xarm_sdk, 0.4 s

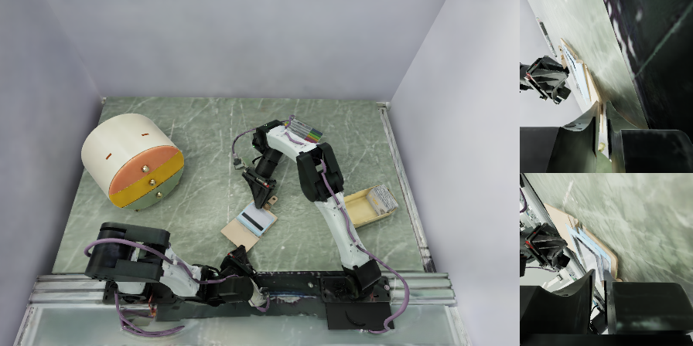R 267 -26 24, -63 44 -64, 46 -45 -76, 10. L 112 22 13, 65 -53 -54, -41 36 -84, 7. Camera -180 10 948, 52 -4 -85, -1 -100 4
right.set_servo_cartesian([266.6, -26.2, 24.0, -129.9, 4.5, 50.9])
right.set_gripper_position(100)
left.set_servo_cartesian([111.9, 21.8, 12.6, -122.8, 1.1, -129.8])
left.set_gripper_position(66)

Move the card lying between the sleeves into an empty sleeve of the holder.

right.set_servo_cartesian([281.9, -38.6, 19.9, -131.2, 3.1, 50.3])
right.set_gripper_position(113)
left.set_servo_cartesian([112.0, 21.7, 12.6, -122.7, 1.1, -129.8])
left.set_gripper_position(4)
